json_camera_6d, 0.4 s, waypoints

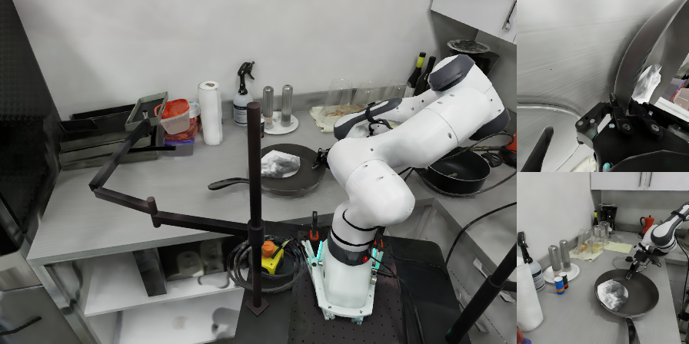R 244 -21 1428, -59 47 65, -80 -44 -41, 21. Camera 906, 0 -78 -62
{"arm": {"position": [0.244, -0.021, 1.428], "rotation": [-0.092, 0.767, -0.635, -0.801, -0.436, -0.410], "gripper": 0.021}}

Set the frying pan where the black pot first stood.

{"arm": {"position": [0.235, -0.012, 1.423], "rotation": [-0.078, 0.761, -0.644, -0.794, -0.438, -0.422], "gripper": 0.026}}
